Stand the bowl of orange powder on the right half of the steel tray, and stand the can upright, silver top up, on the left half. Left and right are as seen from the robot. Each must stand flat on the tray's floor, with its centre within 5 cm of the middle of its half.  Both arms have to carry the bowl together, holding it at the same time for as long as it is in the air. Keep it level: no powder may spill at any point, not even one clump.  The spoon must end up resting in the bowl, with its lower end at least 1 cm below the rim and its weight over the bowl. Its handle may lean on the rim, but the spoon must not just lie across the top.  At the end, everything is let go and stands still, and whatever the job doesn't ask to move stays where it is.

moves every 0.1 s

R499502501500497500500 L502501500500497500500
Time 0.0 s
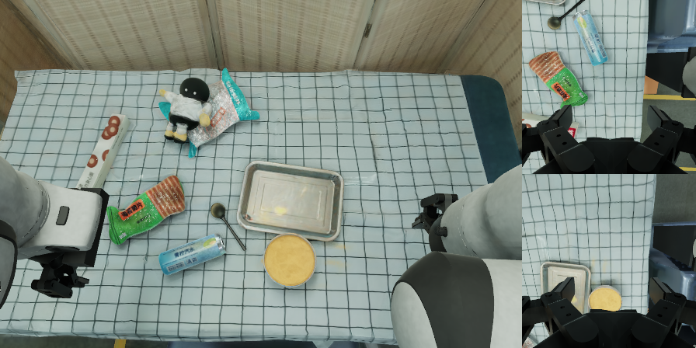C568 R557638273500600502495502400085e553555153 L430640274500600497497497400085e427554158

R498503501501493501500 L505503500499494499500
R493511503502483502460 L516510500498483498460
R489519506503474503460 L527517500497474497460
R484530508504467505460 L539527501496467496460
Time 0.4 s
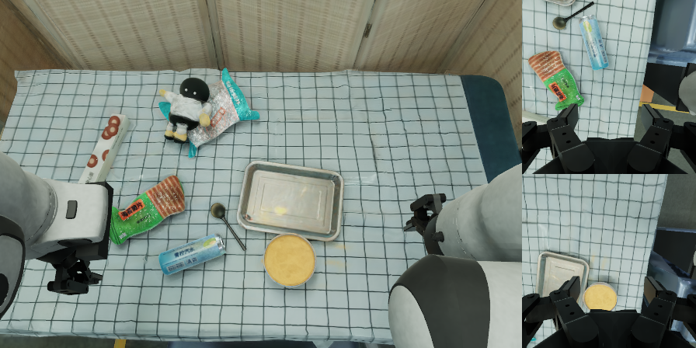C568 R556638274499600503507503400073e554555153 L433641274502600496509496401072e428554159

R481538510504463505463 L546536502495464496464
R479542511504462506473 L549541503495462496473
R478543511504461506482 L549543503495461496482
R477543511504461506491 L549543503495460496491
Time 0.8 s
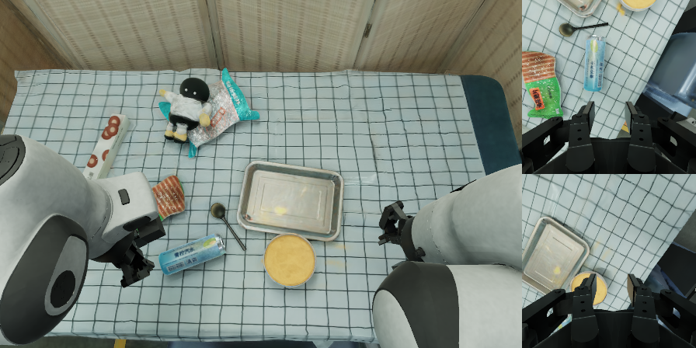C568 R549649277492600505548508413036e561553159 L450651275509599494547490413035e431552165

R476543511504461506500 L549542503495460496500
R476543512504462506500 L550541503495460496500
R476543512504462506500 L550541503495461495500
R477543512504462506500 L551541503495461495500
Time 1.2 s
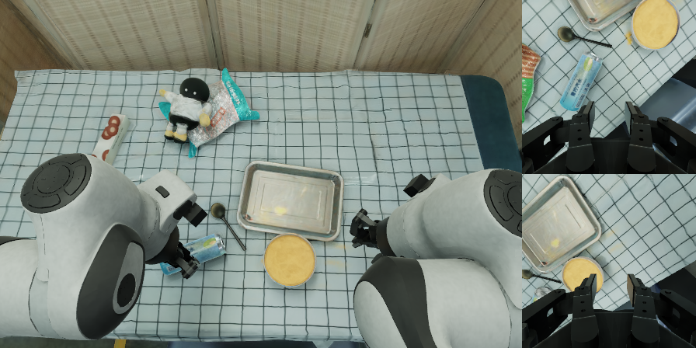C568 R543659279486599505574514434036e565550167 L463660276515599495574485434035e434550171

R478543512504462506500 L551541502495461495500
R478543512505462506500 L552542501494461496500
R478543512505462505500 L553542501494461496500
R479546512505462505500 L552545501494461495500
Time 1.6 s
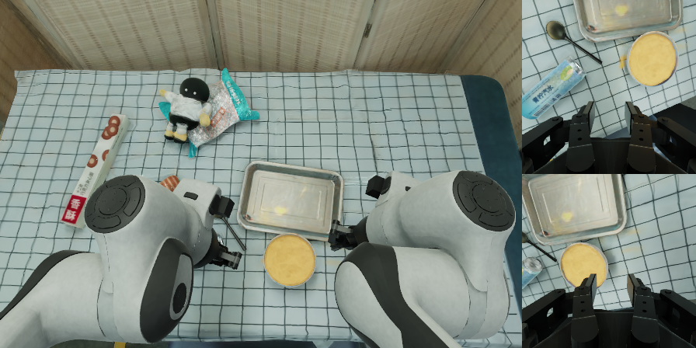C568 R535671282477597502594522472036e565548182 L480671277522598499593478472035e437548182

R479549512504461504500 L551548502494461495500
R483549511504464504500 L541549502495463495500
R486548511504467502500 L533549502495466496500
R493538510503477501500 L521539502495476497500
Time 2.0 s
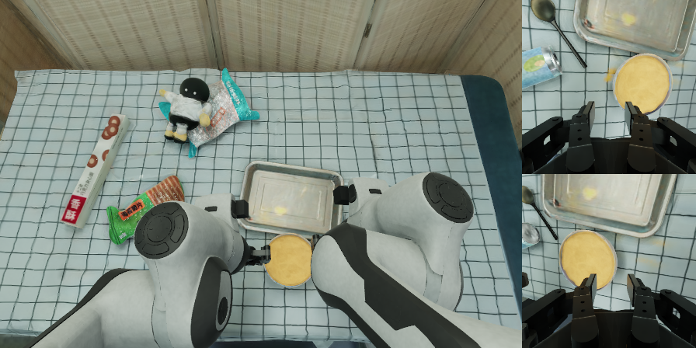C568 R529682282472596496596528504036e561547195 L491681278526597504597474503035e440547194

R497528509502485499500 L513530502496484498500
R501517508502492499500 L508518503498491498500
R502509507502496499500 L507510503499495498500
R502505505 L507505502499497498500
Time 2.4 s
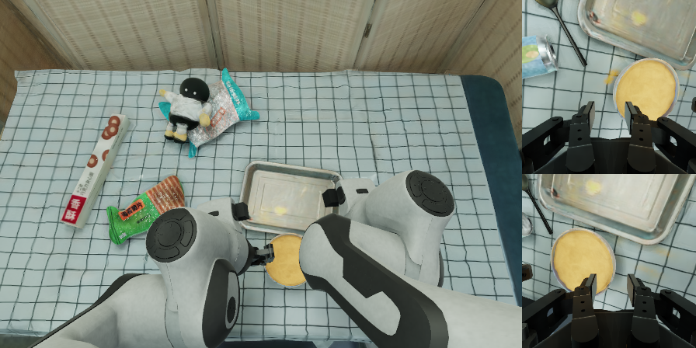C568 R528688283473596494595527516036e556548203 L493688278526596504595473515035e441548202

R502503504 L506504501
R501503503 L505504501
R501503503 L505504500
R501504502 L504504500
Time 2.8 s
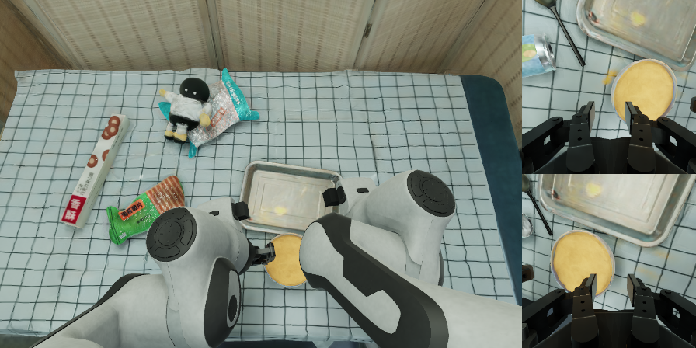C568 R528688284473596495595527517036e556548203 L494688278527596504595472516035e441548203

R501504501 L503503500
R501503501 L502502501
hold
hold
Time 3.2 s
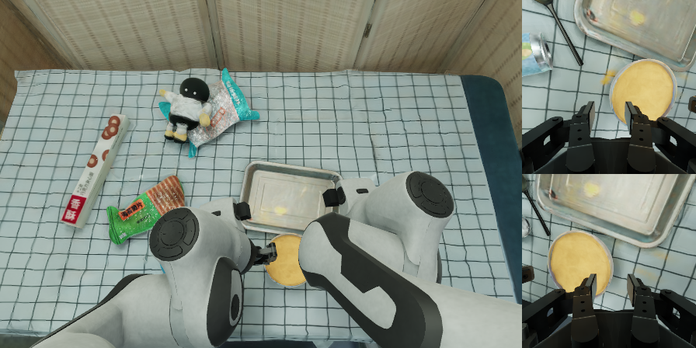C568 R529689284474596495595527517036e555548204 L495689278528596504595472517035e441549205

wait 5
R499502499 L500502500
R498504499 L500504500
R497512498 L503512500
R496519498 L506519499
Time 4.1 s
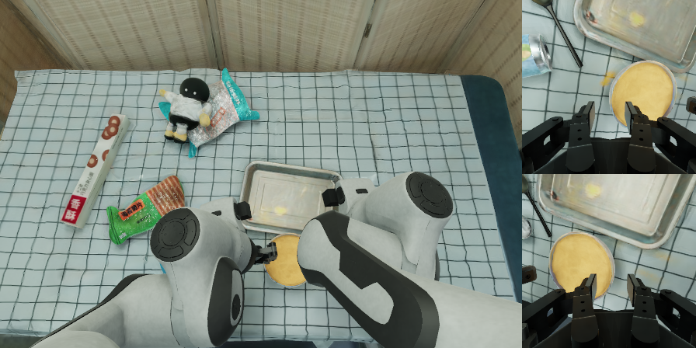C568 R528690284472596495595528517036e554548205 L495690279528596505595472517035e442549206

R496521498 L507521498
R497521498 L508522499
R498519499 L508519500
R497515500 L507516501
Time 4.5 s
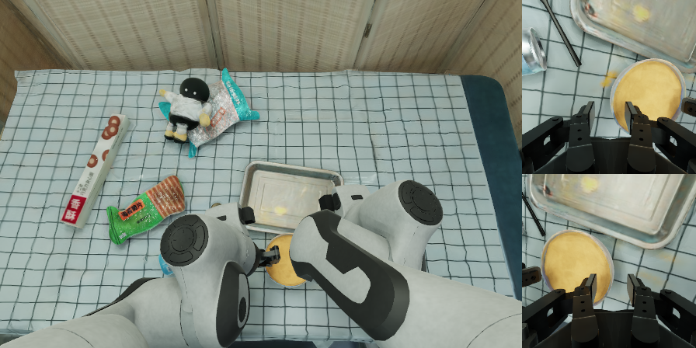C568 R527695283473596495595528517036e550549209 L496694278527596505595473517035e443550212

R497513501 L507514501
R496511501 L506512501
R496510501 L505510501
R495509500 L505510501
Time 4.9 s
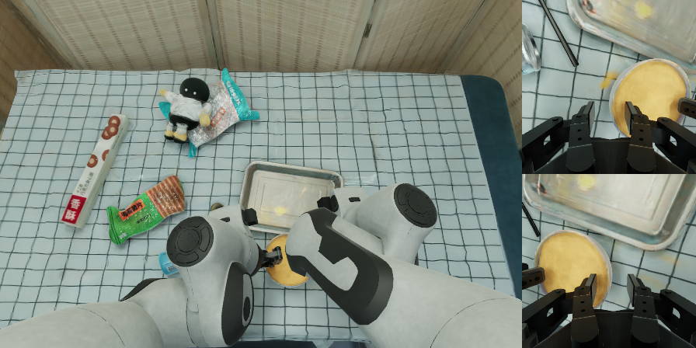C568 R527699283473596495595528517036e547550212 L497698278527596505594472518035e443552217

R495509500 L505510501
R496507500 L504507501
R497505501 L503505501
R497503501 L502503501
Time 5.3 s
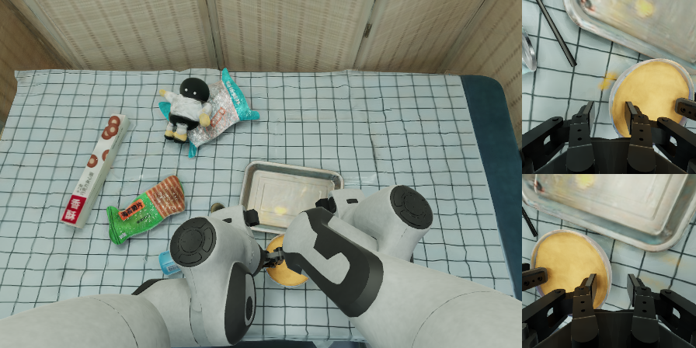C568 R527700283473596495595527517036e545551213 L498700278527596504594472518035e444552219

R497501501 L502502501
R497501500 L501501501
R497501500
R498501500
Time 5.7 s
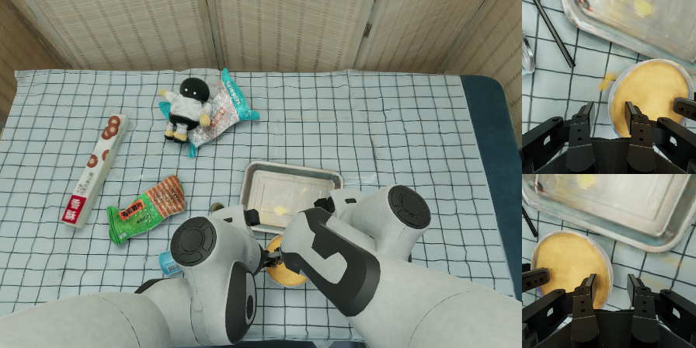C568 R526700283473596495595527517036e545551213 L498700278528596504595472517035e444553220

hold
hold
hold
hold
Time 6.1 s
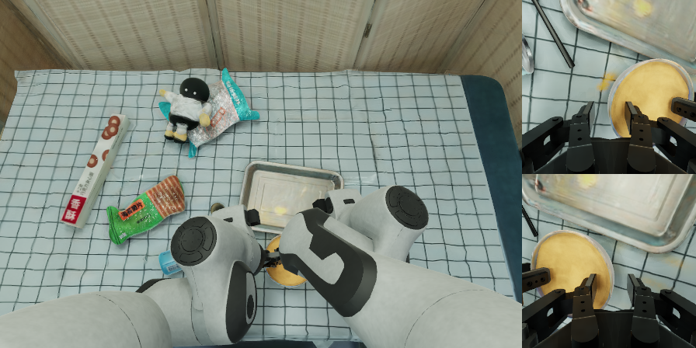C568 R526701283474596495595527518036e544551214 L498700279528596504595472517035e444553220

hold
hold
hold
hold
hold
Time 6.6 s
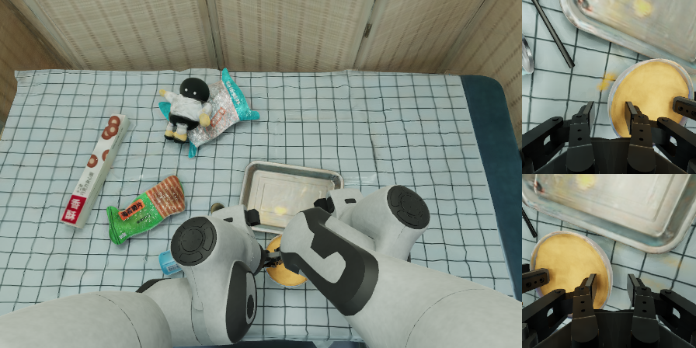C568 R526701284474596495595527517036e545551214 L498700279528596504595472517035e444553220

R499499499500500501464 L500500500500500500464
R499499499500500501464 L500500500500500500464
R499499499500500501467 L500500500500500500468
R499499499500500500476 L500500500500500500478
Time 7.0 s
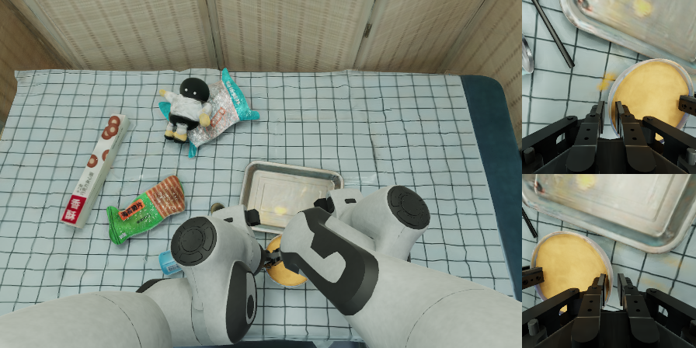C568 R526701284473596495595527517010e545551214 L499700279528596504595472517010e444553220

R500499499500500500485 L500500500500500500487
R501499499500500500494 L499501499500500501494
R501499499500500500494 L499501499500500501494
R501499499500500500494 L499501499500500501494
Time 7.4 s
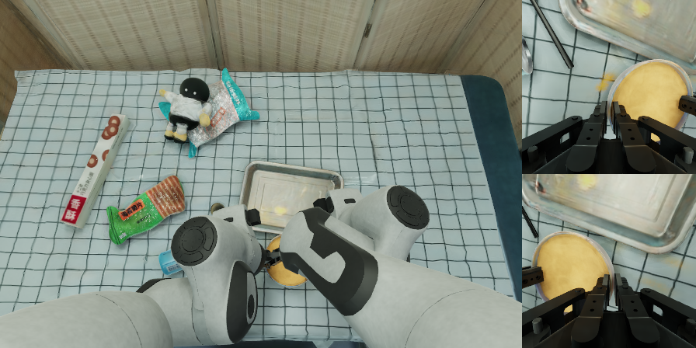C568 R526701284473596495595527517006e545551214 L499700279528596505595472517006e444553220

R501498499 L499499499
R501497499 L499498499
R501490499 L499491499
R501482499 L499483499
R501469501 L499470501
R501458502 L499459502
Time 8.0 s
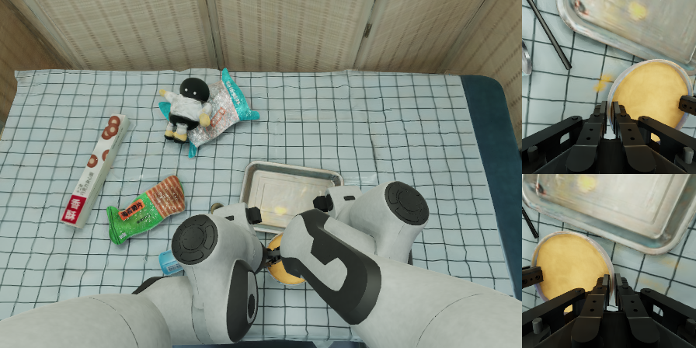C568 R526698285475597495595525518006e547550212 L499698280528596505594471517006e444552218

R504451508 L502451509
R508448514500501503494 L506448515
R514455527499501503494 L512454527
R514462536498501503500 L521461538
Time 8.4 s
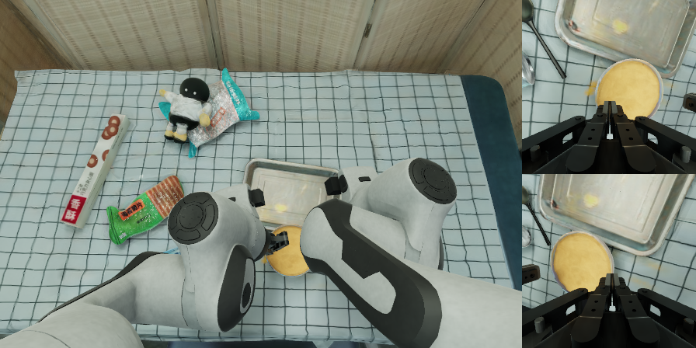C568 R530685291473596497595527518001e554548205 L502685286528596506595471515001e442550210

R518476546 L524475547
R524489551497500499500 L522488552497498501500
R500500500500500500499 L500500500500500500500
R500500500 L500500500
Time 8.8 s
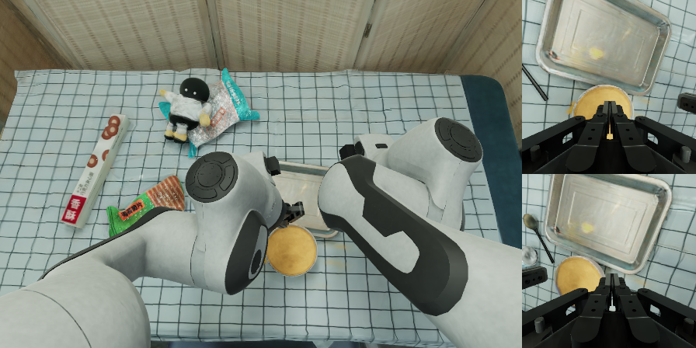C568 R534680301472596498595528516001e554549208 L508680296529595507594470515001e442551214

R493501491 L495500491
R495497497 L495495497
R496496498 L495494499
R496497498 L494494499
